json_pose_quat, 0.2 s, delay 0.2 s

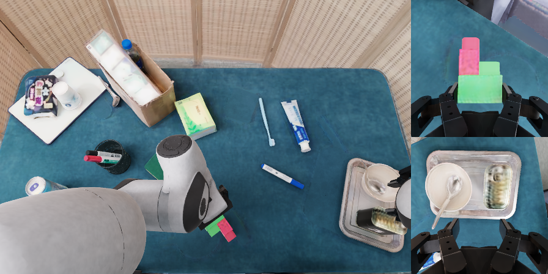R 273 -479 177, 3 0 -100, -97 25 -3, 59. L 212 -26 76, -32 -25 -92, -62 79 0, 57. Camera 152 -12 847, 36 2 -93, 5 -100 0
{"right": {"position": [0.273, -0.479, 0.177], "rotation": [0.013, -0.611, 0.791, -0.011], "gripper": 0.059}, "left": {"position": [0.212, -0.026, 0.076], "rotation": [0.193, 0.319, -0.926, 0.066], "gripper": 0.057}}

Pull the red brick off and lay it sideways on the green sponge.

{"right": {"position": [0.324, -0.426, 0.173], "rotation": [0.050, -0.615, 0.787, 0.002], "gripper": 0.052}, "left": {"position": [0.259, -0.014, 0.101], "rotation": [0.186, 0.412, -0.888, 0.085], "gripper": 0.017}}
